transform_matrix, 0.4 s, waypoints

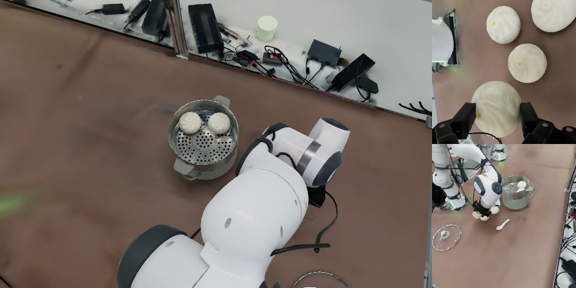R 373 -130 133, -60 1 -80, 80 -2 -60, 57. Camera 253 40 953, 34 13 -93, 34 -94 -1
matrix: 0.022 0.799 -0.601 0.373 1.000 -0.017 0.014 -0.130 0.001 -0.601 -0.799 0.133; gripper: 0.057

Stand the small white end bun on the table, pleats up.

matrix: 0.013 0.788 -0.615 0.349 1.000 -0.008 0.012 -0.166 0.005 -0.615 -0.788 0.086; gripper: 0.019
